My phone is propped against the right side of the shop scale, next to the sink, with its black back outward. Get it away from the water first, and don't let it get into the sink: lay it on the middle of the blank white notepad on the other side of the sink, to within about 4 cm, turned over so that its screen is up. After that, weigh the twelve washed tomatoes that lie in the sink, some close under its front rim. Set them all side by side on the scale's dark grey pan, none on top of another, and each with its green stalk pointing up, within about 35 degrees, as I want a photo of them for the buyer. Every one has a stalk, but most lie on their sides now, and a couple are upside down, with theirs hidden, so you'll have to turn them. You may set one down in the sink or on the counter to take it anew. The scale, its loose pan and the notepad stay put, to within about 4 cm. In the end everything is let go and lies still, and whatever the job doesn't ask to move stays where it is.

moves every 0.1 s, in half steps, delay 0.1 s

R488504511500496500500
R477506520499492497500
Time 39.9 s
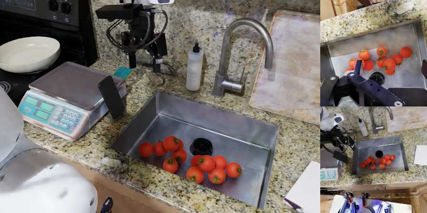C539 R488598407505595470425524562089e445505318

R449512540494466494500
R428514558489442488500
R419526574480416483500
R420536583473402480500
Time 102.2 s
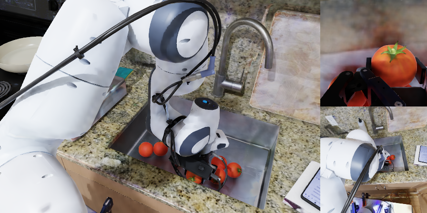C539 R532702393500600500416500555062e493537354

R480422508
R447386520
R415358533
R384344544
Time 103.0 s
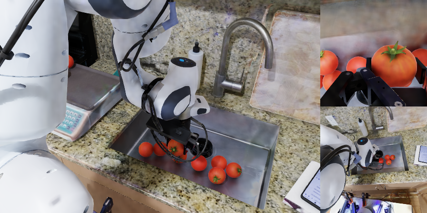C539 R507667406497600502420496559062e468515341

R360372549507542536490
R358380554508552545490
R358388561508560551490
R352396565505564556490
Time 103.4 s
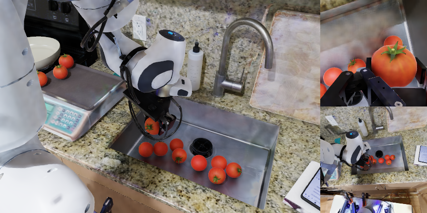C539 R489652412481598508437481575062e458509332

R350404571501564559490
R346412578498564563490
R341418587496564564490
R337428592491562566490
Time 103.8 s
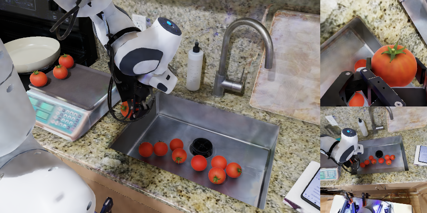C539 R468640420459589519474469591062e451507326

R334434595488560570490
R333444599485558571490
R332452600483556572490
R331462604477552575490
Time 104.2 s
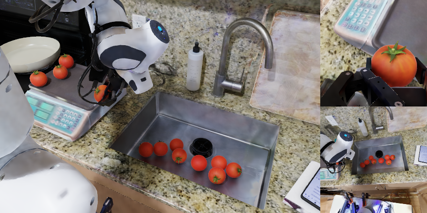C539 R444632430440574529513473595062e449507327

R330470606474550578490
R326480611474542573490
R325486615475538570490
R325502617479528556490
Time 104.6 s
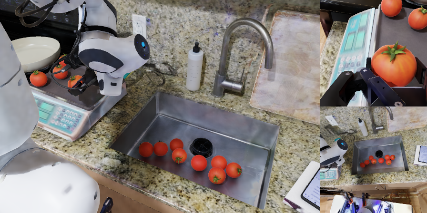C539 R419629440426556537541495591062e449509334

R325514617482520547490
R362542604490514530490
R397562590496510520490
R441564571498508512490
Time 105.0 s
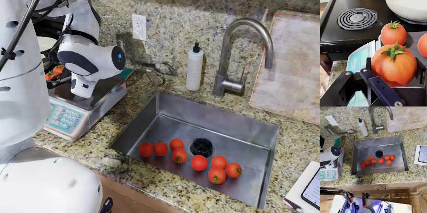C539 R397633449420547538547509588062e451513345

R470558560503506509490
R487538553504506508490
R491522547506504506490
R492508544506504506490
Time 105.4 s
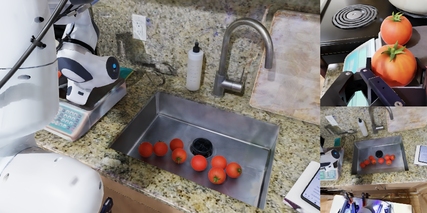C539 R395640452420546538548511587062e452517353

R490506537504504506490
R491504533505504504490
R491504533505504504490
R491504533505504504490
R491504533505504504490
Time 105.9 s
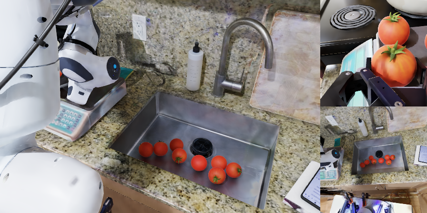C539 R395640453420545539548511587062e453519355

R491504528505502504490
R491502522
R491500514
R494498504
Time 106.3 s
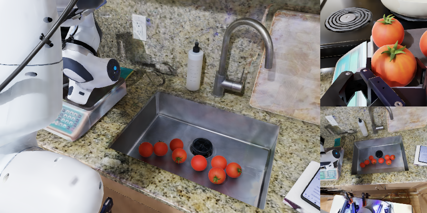C539 R394641457419543540549510587062e454520357

R498498499
R501498496
R502498494
R502498494
R502498494
R502498494
R502498494
R502498494
R502498494
R502498494
R502498494500500500520
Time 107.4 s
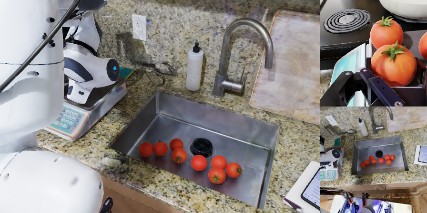C539 R393641457419543540549510587062e454521357

R502498494500500500520
R504492493500500500520
R508486494500500500513
R530460487
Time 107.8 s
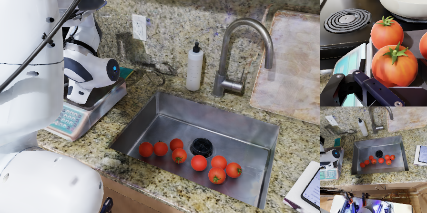C539 R393641457419543540549510587082e454520356

R549434480
R597424460496500499489
R637420442494500498489
R667444427493498496491
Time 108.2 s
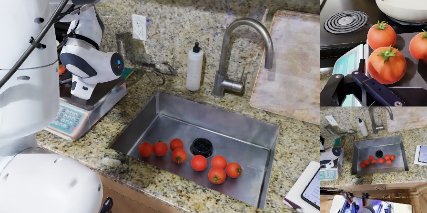C539 R404633455421545542550507586071e454516349

R681470417490498492500
R680500414487498489500
R674520414484498486500
R665536420483498482500
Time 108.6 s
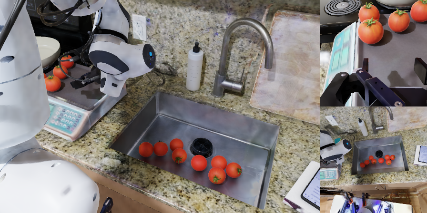C539 R433631445426553541551506586071e456511339

R662544423481498481500
R661550427482498479500
R662554429482498479500
R665560432480498479500
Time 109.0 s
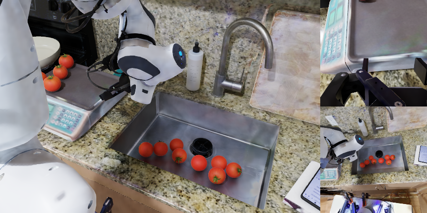C539 R459638434434565537552505585071e460511336

R670568438480498477500
R674574446480500477500
R676580451480500477500
R678584453480500477500
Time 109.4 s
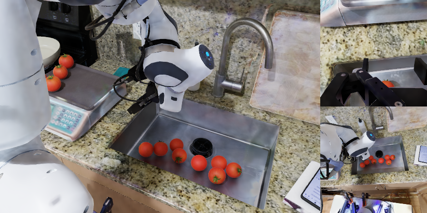C539 R484646424444576532553503585071e466512337

R679588454480500477500
R682590453480498477500
R684590453483498475500
R686590452483498475500
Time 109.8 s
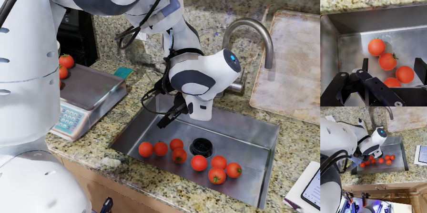C539 R510655416456586527555502584071e474516340

R687592450483498475500
R688592448483496475500
R690592447482496477500
R690594447485496480500
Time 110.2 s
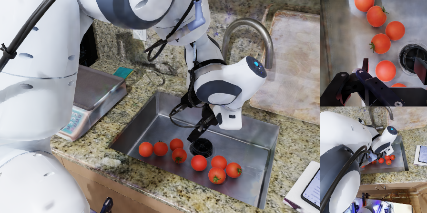C539 R539665407470593521556500583071e484524345

R692596447487496483500
R676598451489494488500
R662600455490494492500
R616594467492494497500
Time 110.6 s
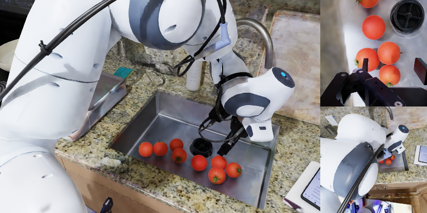C539 R561674400478596518557498582071e493532348

R576588479493494502500
R539566490494492504500
R518546496494492504500
R509530497496494505500
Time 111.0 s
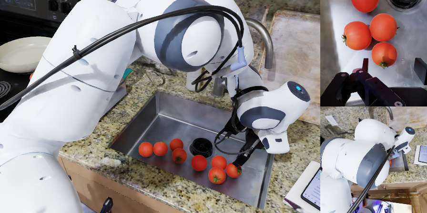C539 R570682398479596517557498582071e500540350

R506522494496494505500
R503520491496494505500
R501520490496494505500
R501520490496496505500
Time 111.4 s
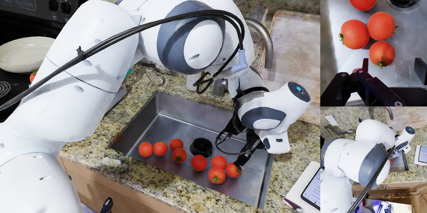C539 R570683399478596516556499583071e501542351

R503516491
R504510495
R503504499
hold
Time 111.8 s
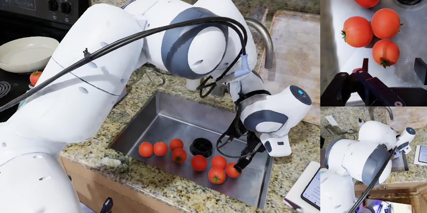C539 R571685397476596515555501584071e502544351

R497494501
R497494501
R496496501
R496496501
R496496501
R496496499
R496496499
R497496497
R492510497503494497500
R486524498506490494500
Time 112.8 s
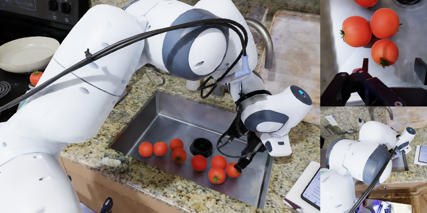C539 R571685398476596515554500584071e503544351

R483558501515478486500
R482588504522470478500
R485596506519478481500
R490596505513488487500
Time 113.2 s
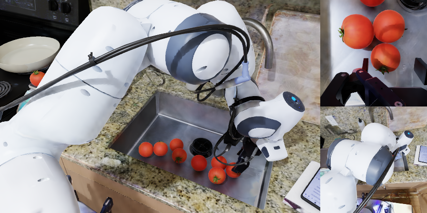C539 R567694399480596520541490591071e505547350

R499572504507496492500
R506548506504500493500
R512528508504504495500
R516516509504504495500
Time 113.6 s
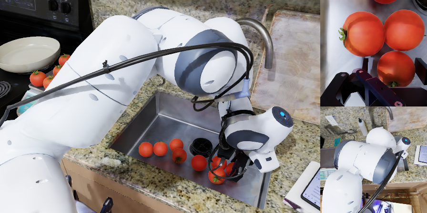C539 R565701399481596520539489592071e507550350

R516512508504504495500
R516514508504504495500
R515514507503504497500
R515514505503504497500
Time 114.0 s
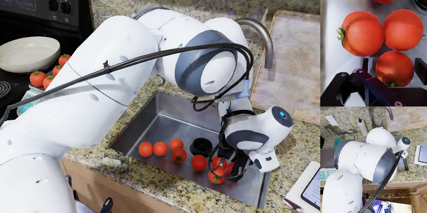C539 R566700399481596520539488591071e507550351

R511514504
R509514503
R506510502
R502504501
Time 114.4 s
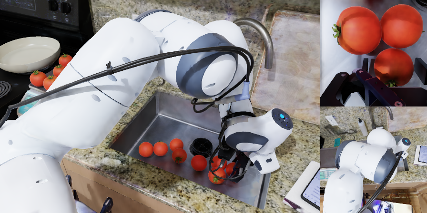C539 R567702399483596522540487591071e507552351

hold
R499496502
R499496502
R498496499
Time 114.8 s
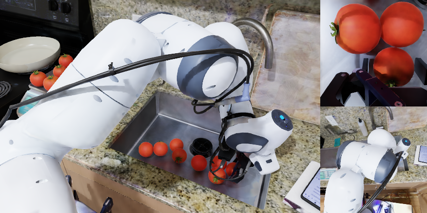C539 R568702400483596522540486591071e508552351

R496496499
R496498499
R496498499
R496498499
R497498497
R497498497500500500460
R497498497500500500460
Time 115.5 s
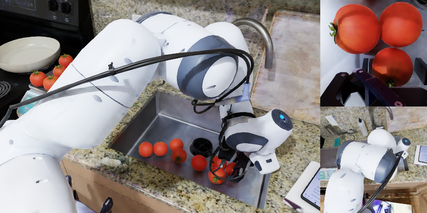C539 R568702400483596522540486591064e508552351

R497498497500500500460
R497498497500500500460
R497498497500500500460
R497498497500500500460
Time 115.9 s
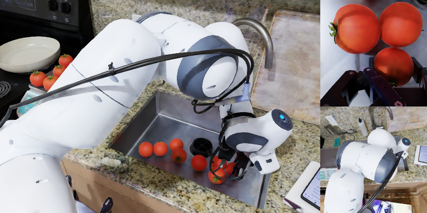C539 R568702400483596522540486591055e508552351

R497498497500500500460
R497498497
R497498497
R497498497
R496498499
hold
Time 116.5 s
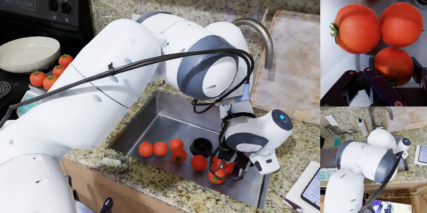C539 R568702400483596522540486591055e508552351

R500498500
R500490500
R503484499
R504448495
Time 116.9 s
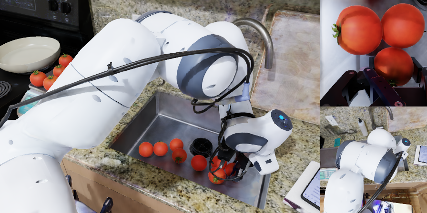C539 R567702399483596522540487591055e507551350

R504412489
R496362486
R487324481500496500490
R441324506503478499490
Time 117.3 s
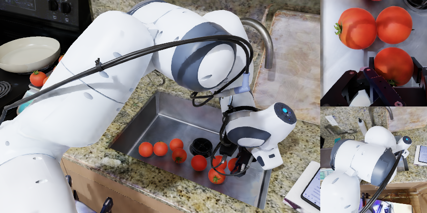C539 R569689399485596524540484590055e503542348

R398342529503462497490
R357380558506440494490
R334410576509424490490
R330430581515412486490
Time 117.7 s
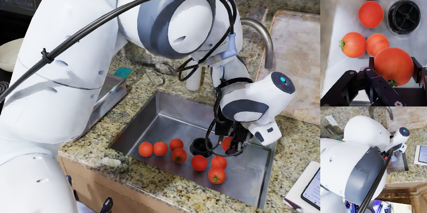C539 R550668409481595526511476596055e490527343

R340436578518404483490
R353436576522402478490
R361432576523402476490
R364430580525402475490
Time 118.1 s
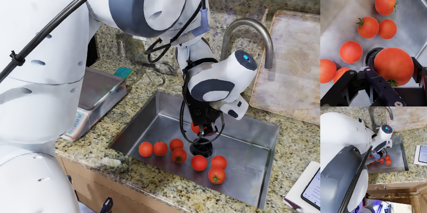C539 R528660421476593526468467589055e481520342

R366428582527402475490
R364428586528404473490
R366428588530404474490
R362430592532406475490
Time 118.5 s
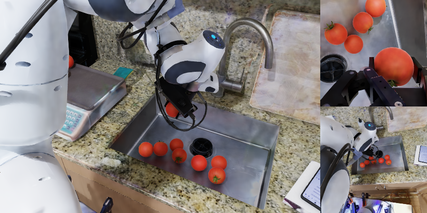C539 R502650435473592527422462550055e471515340

R364430594531406476490
R363432596533406477490
R362432598533406477490
R363434602535406476490
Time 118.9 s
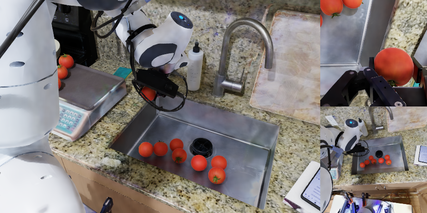C539 R479641447470591527405468501055e464513340

R364434611537406476490
R365436616539406477490
R364440617539404477490
R363450621539406477490
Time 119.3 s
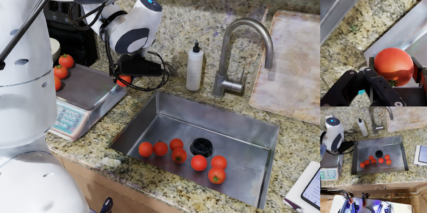C539 R456633459467590528414484451055e460513342

R361460629539406477490
R355474633535416482490
R351484640534424486490
R352510641528438490490
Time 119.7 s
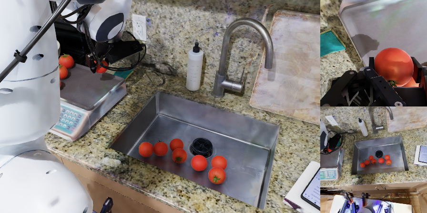C539 R435628470465589528440501420055e459516348

R354530642523452493490
R390560622516470497490
R426582602510484501490
R470582579504496501490
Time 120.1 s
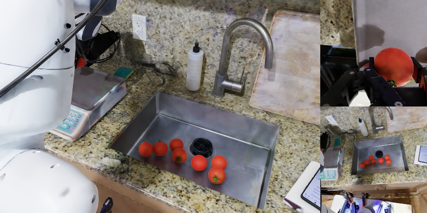C539 R414633481462588528459511409055e460523359

R496570562
R510546554
R510524547
R507508542
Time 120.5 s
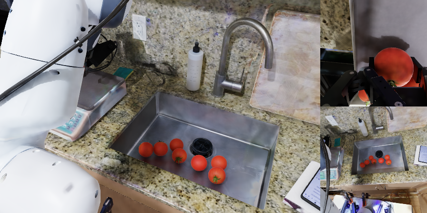C539 R413642484461588527459510409055e461529366

R506502540
R507502536
R507504536
R508504534
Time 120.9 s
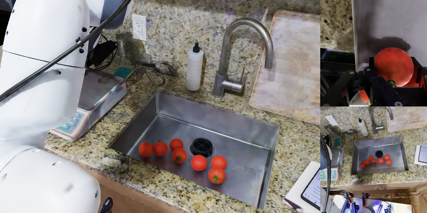C539 R413642485461588528460511409055e461530367

R506504532
R503504524
R501502515
R500502506
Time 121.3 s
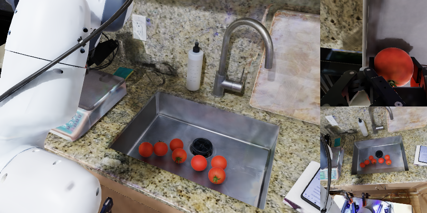C539 R414642489462588529459512410055e461532368

hold
R501502496
R502502494
R502502494
